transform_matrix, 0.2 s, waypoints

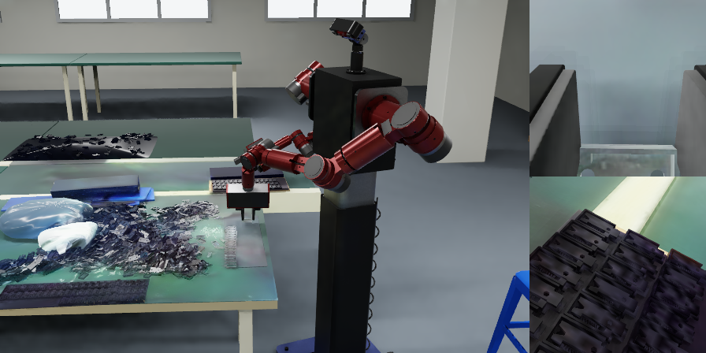R 280 -428 94, 91 2 -41, 14 -95 28, 78. L 375 -67 35, -13 -42 -90, -95 31 -1, 27. Camera 953 1674 855, -33 -88 -34, -94 35 0
right matrix: 0.381 0.143 0.913 0.280 0.313 -0.949 0.018 -0.428 0.870 0.279 -0.406 0.094; gripper: 0.078
left matrix: -0.285 -0.950 -0.132 0.375 -0.852 0.314 -0.419 -0.067 0.439 -0.007 -0.898 0.035; gripper: 0.027

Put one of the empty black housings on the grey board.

left matrix: -0.284 -0.949 -0.135 0.372 -0.851 0.314 -0.420 -0.067 0.441 -0.005 -0.898 0.028; gripper: 0.026
